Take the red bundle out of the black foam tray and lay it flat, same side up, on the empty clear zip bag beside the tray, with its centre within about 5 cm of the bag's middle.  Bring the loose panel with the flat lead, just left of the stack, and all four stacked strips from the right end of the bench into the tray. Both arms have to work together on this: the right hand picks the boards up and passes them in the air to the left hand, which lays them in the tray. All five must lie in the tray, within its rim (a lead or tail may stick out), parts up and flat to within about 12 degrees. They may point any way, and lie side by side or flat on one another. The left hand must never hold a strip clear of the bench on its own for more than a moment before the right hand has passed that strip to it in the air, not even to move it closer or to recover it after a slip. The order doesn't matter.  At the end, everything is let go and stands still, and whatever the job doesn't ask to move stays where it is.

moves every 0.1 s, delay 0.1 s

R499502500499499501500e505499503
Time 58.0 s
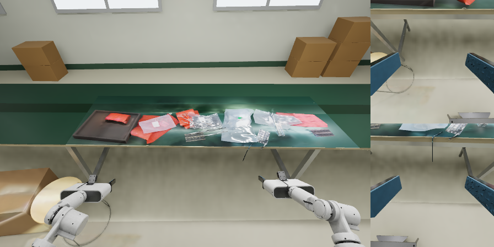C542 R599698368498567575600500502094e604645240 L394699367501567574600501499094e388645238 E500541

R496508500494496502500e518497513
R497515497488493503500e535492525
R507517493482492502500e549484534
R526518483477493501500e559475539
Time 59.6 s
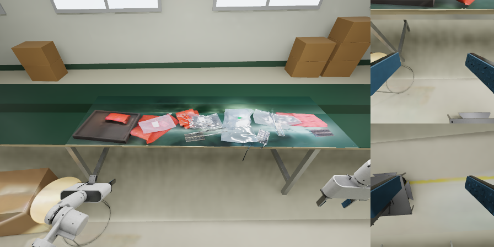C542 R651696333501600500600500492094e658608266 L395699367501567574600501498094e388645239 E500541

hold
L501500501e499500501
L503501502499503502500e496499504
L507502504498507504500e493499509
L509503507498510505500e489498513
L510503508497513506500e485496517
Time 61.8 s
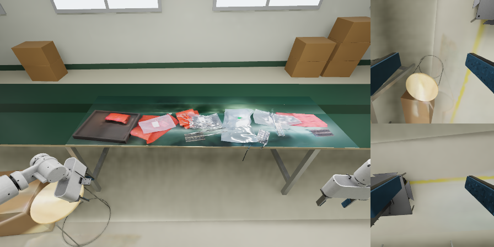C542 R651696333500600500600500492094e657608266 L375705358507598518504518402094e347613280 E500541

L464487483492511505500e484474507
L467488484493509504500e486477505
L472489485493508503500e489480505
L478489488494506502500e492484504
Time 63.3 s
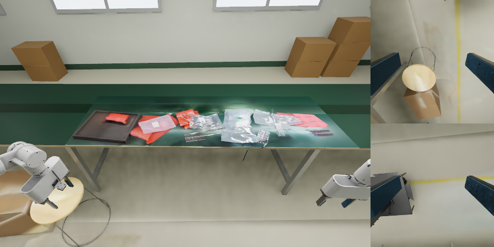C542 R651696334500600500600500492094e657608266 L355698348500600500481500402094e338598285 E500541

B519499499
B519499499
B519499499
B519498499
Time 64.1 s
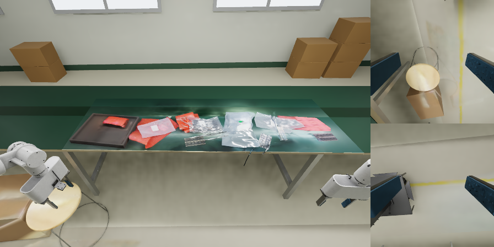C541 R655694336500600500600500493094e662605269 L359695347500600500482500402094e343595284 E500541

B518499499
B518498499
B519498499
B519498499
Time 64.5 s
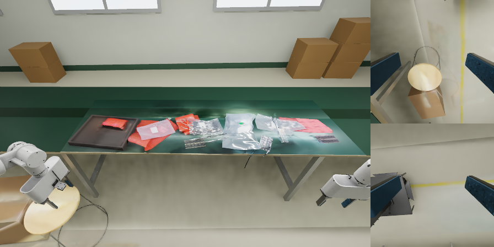C541 R650693337500600500600500493094e657604270 L354694347500600500482500402094e338594284 E500541

B519499499
B519499499
B519499499
B519498499
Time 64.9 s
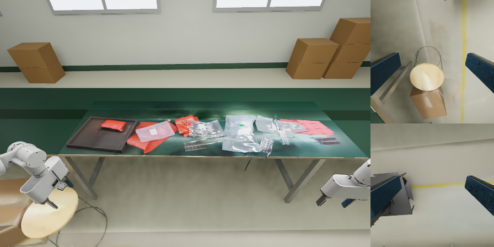C542 R658695335500600500600500493094e665606268 L362696346500600500481500402094e346596283 E500541

B519498499
B519498499
B519499499
B519499499
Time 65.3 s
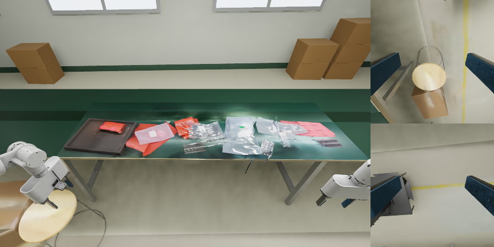C542 R656694334500600500600500492094e663606267 L360696346500600500481500402094e344596283 E500541

B519499499
B519498499
B519498499
B519498499
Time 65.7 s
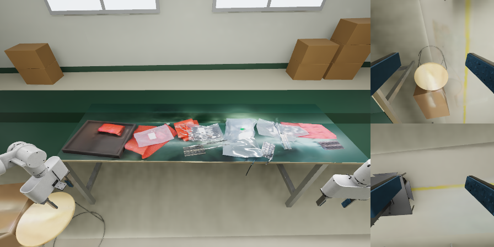C543 R657698332500600500600500492094e664610265 L361700344500600500481500402094e345600281 E500541

B519499499
B519499499
B519499499
B519498499
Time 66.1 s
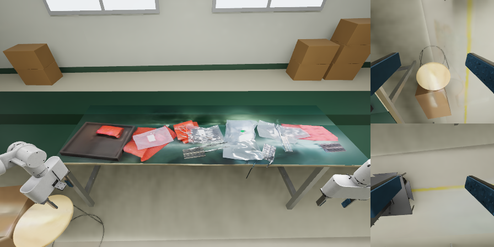C541 R656692338500600500600500494094e664604270 L360694346500600500482500402094e344594282 E500541

B518498499
B518498499
B518499499
B519499498
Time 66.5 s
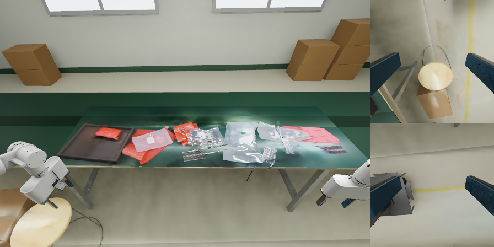C542 R654694334500600500600500492094e661605266 L358696346500600500481500402094e341596283 E500541

B519499499
B519498499
B519498499
B519498499
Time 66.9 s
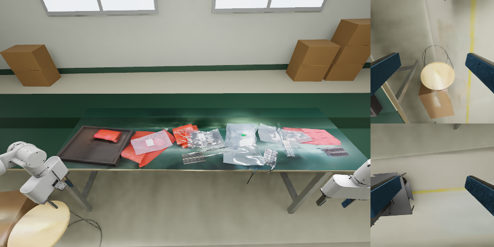C541 R656694333500600500600500493094e663606266 L360696344500600500481500402094e344596281 E500541

B519498499
B519499499
B519499499
B519499499
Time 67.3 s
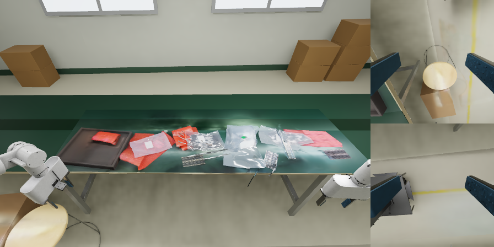C542 R653694336500600500600500493094e660606268 L356696346500600500482500402094e341596283 E500541

B519499499
B519498499
B519498499
B519498499
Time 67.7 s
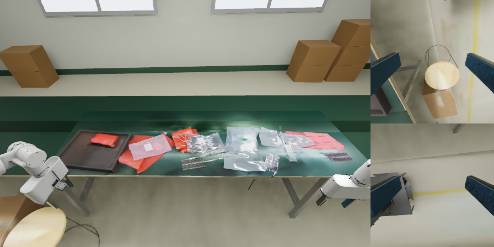C542 R654695334500600500600500492094e661607267 L358697347500600500481500402094e342597284 E500541

B519498498
B519499499
B519499499
B519499499
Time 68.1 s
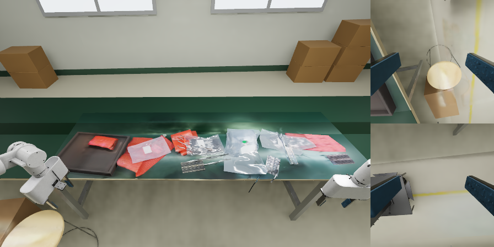C541 R655692336500600500600500492094e661604268 L359694350500600500481500402094e342594287 E500541

B519498499
B518498499
B518498499
B518499499
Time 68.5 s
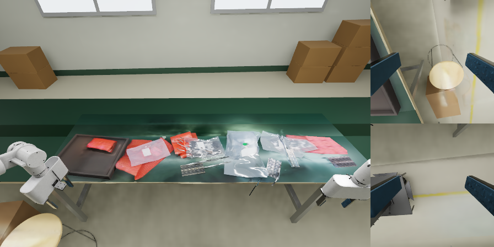C541 R652693339500600500600500493094e659604271 L356695349500600500482500402094e340595286 E500541

B519499499
B519499499
B519498499
B519498498
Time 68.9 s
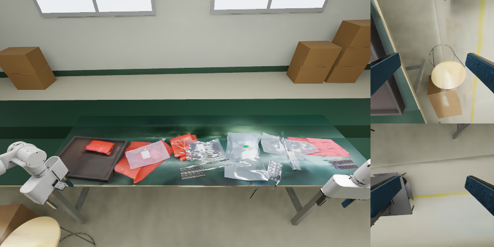C542 R652693335500600500600500492094e659605267 L356695347500600500481500402094e340595284 E500541

B519498498
B519498499
B519499499
B519499499
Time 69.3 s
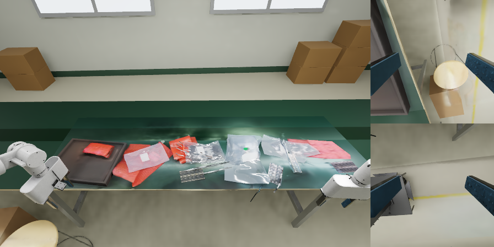C541 R656690341500600500600500493094e663602273 L360692351500600500482500402094e344592288 E500541

B519499499
B519498499
B519498499
B519498499
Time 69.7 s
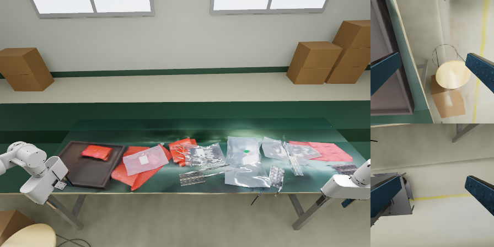C541 R657692335500600500600500493094e664604267 L361694345500600500482500402094e345594282 E500541

B519499499
B519499499
B519499499
B519498499
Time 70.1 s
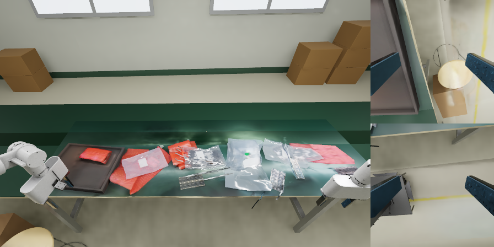C542 R656692336500600500600500493094e663603269 L359694346500600500482500402094e344594282 E500541

B519498499
B519498499
B518499499
B518499499
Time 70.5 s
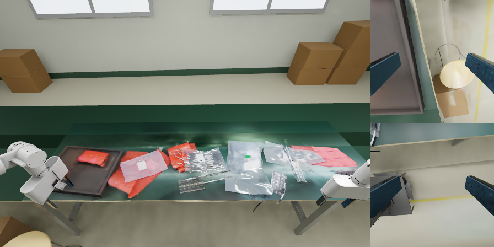C541 R653689333500600500600500493094e659601266 L356691345500600500481500402094e340591282 E500541

B518499499
B519498499
B519498499
B519498499
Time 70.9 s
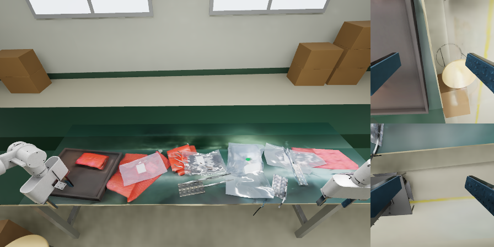C541 R654693340500600500600500494094e662605272 L358695347500600500483500402094e343595284 E500541

B519498498
B519499498
B519499499
B519499499
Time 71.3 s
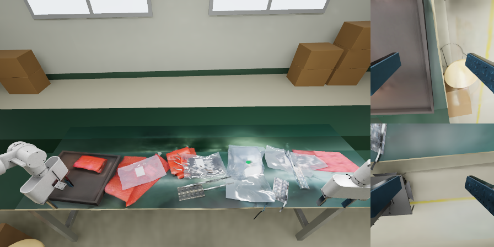C541 R656693339500600500600500494094e664604272 L360695346500600500483500401094e345594282 E500541

B519498499
B519498499
B519498499
B519499499
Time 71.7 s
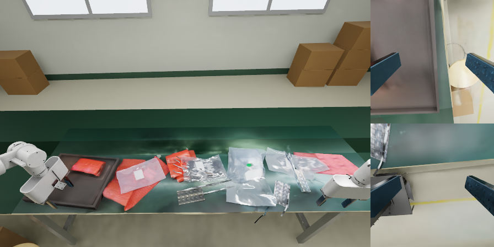C542 R656695336500600500600500493094e663607268 L360697346500600500482500402094e344597283 E500541

B519499499
B519499499
B519498499
B519498499
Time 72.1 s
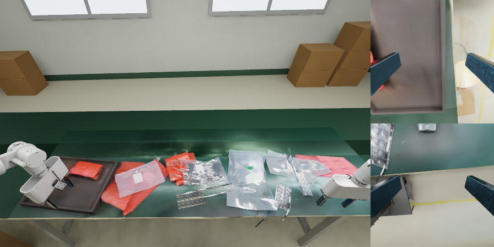C542 R652690339500600500600500493094e659602271 L356692349500600500482500402094e340592286 E500541

B519498499
B519499499
B519499499
B519499499
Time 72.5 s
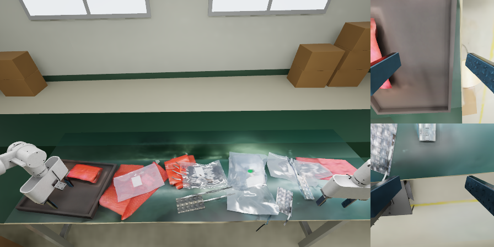C542 R653696334500600500600500493094e660607266 L357697345500600500481500402094e341597282 E500541

B518498499
B518498499
B518498499
B519499499
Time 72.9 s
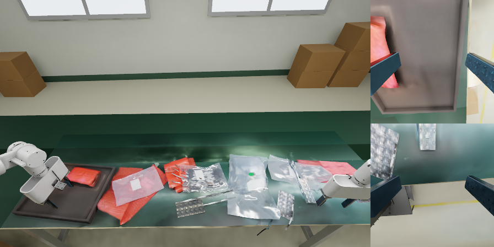C541 R652692336500600500600500493094e659603269 L356693347500600500482500402094e340593284 E500541

B519499499
B519499499
B519498499
B519498499
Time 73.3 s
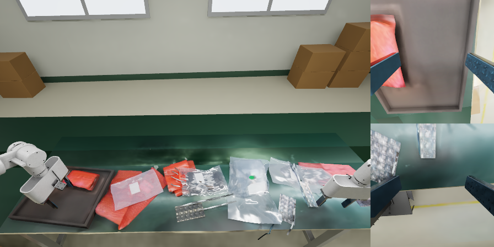C541 R657692336500600500600500493094e665604269 L361694345500600500482500402094e346594282 E500541

B519498498
B519499498
B519499499
B519499499
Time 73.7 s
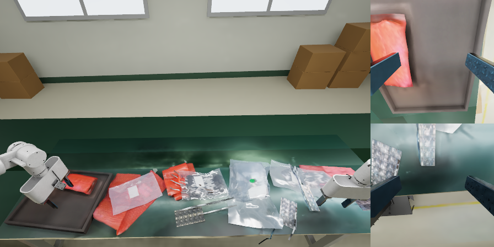C542 R651695339500600500600500493094e658607271 L355697350500600500481500402094e339597287 E500541

B519498499
B519498499
B519498499
B519499499
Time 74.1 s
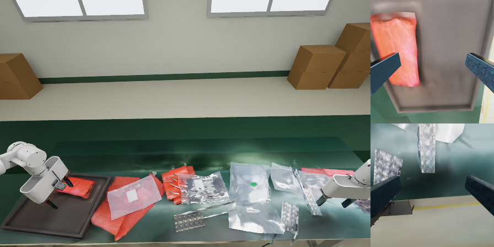C542 R658692333500600500600500492094e665603266 L362694345500600500481500402094e346594282 E500541

B519499499
B519499499
B519498499
B519498499
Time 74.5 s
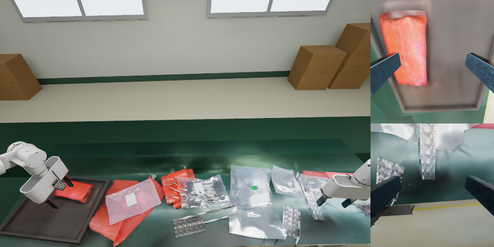C541 R649693335500600500600500494094e657604267 L353695342500600500483500402094e338595279 E500541

B519498499
B519498499
B519499499
B518499498
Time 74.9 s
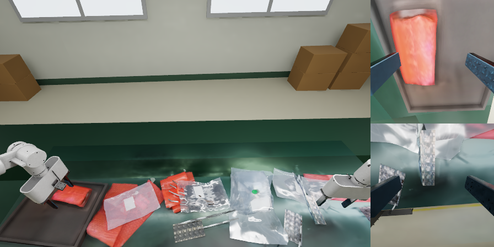C542 R656691339500600500600500494094e664603271 L360693346500600500483500401094e345593282 E500541

B518499498
B518499499
B519498499
B514499499
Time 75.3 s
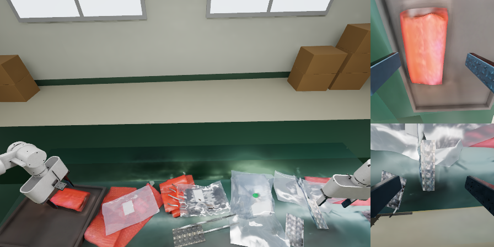C542 R652694340500600500600500493094e659606272 L356696351500600500481500402094e340596288 E500541

B509499499
hold
hold
hold
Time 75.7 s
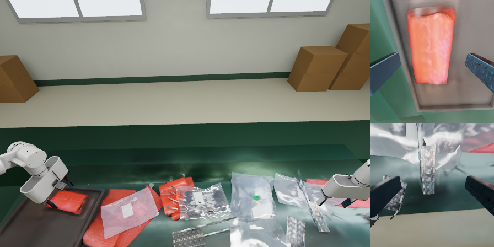C541 R652693334500600500600500492094e659605266 L356695347500600500481500402094e340595284 E500541

hold
L497509501e503503501
L491525503500502500500e508508504
L489527502e509509504
L496514501e505505502
L500503501
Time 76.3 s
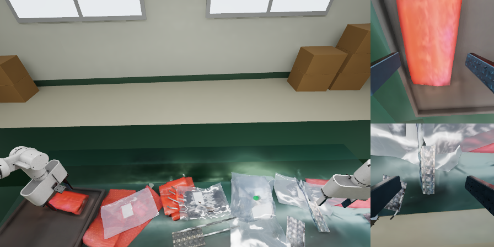C541 R652693334500600500600500492094e659605266 L351702347499600500480499402094e342597285 E500541

hold
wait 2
L501501500
L502501500
L503501500
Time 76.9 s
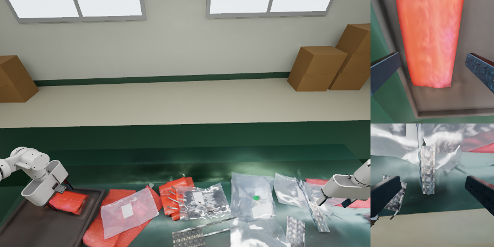C541 R652693334500600500600500492094e659605266 L352703347499600500480500402094e342597285 E500541

L502502500500501500500
L502502500
L503501500
L503501500
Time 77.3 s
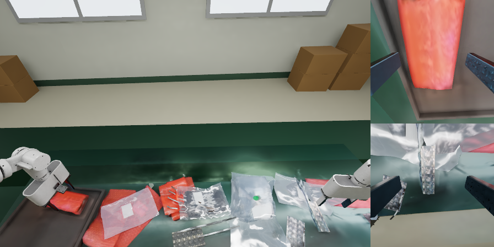C541 R652693334500600500600500492094e659605266 L353703348500600500479500402094e343598285 E500541

L503502500
L503502500
Le502506497
Le501505497
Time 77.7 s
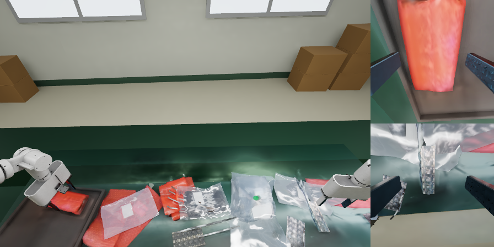C541 R652693334500600500600500492094e659605266 L354704348499600500478500402094e343598286 E500541

hold
hold
hold
L500503499501501501500
L500507498
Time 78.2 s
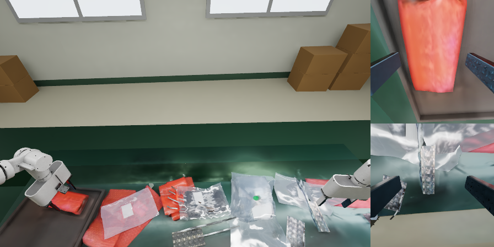C541 R652693334500600500600500492094e659605266 L354704348499600500478500402094e344599285 E500541

L500510498
L500511500
L501512500
L501512500
